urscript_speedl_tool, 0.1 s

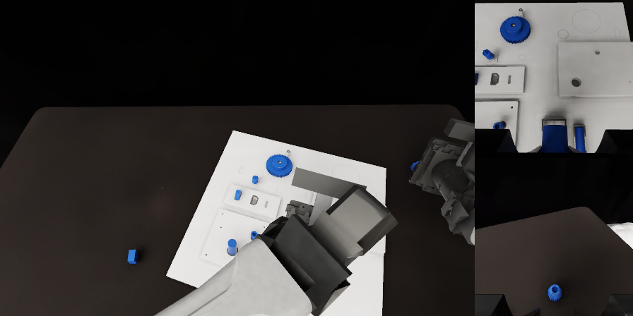R 408 513 339, 32 46 83, 93 0 -35, 36. L 103 485 150, 19 82 53, 94 0 -33, 29. Camera 559, 0 80 59, 100 1 0

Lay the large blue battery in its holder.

speedl(in_tool([0.001, -0.005, 0.000, 0.00, 0.00, 0.00]), a=5) # right
rq_move(132) # right
speedl(in_tool([0.000, 0.000, 0.000, 0.00, 0.00, 0.00]), a=5) # left
rq_move(255) # left
